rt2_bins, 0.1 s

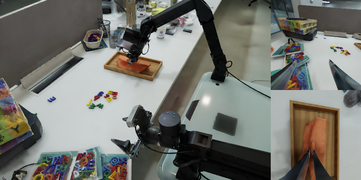R 452 -178 59, 43 -20 -88, 5 -97 24, 10. L 242 315 132, 98 7 -20, 8 -100 5, 88. Camera 5 694 688, 33 -68 -65, -90 -43 0

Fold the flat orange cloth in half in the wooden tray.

0 128 130 126 128 128 128 255 128 128 128 128 128 128 0
